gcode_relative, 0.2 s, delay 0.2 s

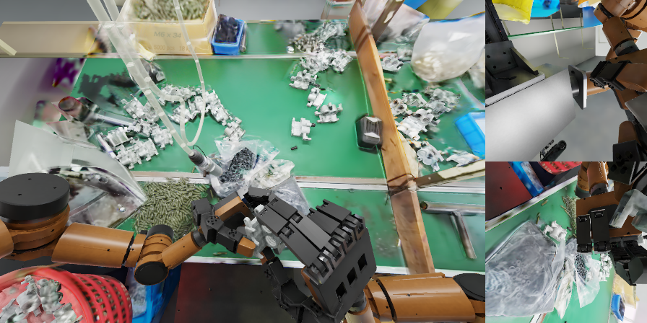R 247 -88 273, 33 74 -59, -90 7 -42, 46, tips -91 -64 157, -115 -134 139, -84 -148 149, -38 -91 42, -19 -109 35. L 236 -85 283, -61 -50 62, 27 -86 -42, 76, tips -92 68 153, -122 149 154, -98 168 152, -37 90 42, -18 109 35. Camera 262 -51 658, 34 4 -94, 3 -100 -3

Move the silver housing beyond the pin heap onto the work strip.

T1 G91 G1 X0.0 Y0.0 Z0.0 A0.0 B0.0 C0.0 S42.4
T2 G91 G1 X-1.8 Y3.6 Z-4.8 A-0.1 B0.6 C-3.1 S101.8
T2 M100 (thumb) 0.1 -3.1 2.2
T2 M100 (index) -9.3 9.9 -3.6
T2 M100 (middle) -9.4 10.5 -4.0
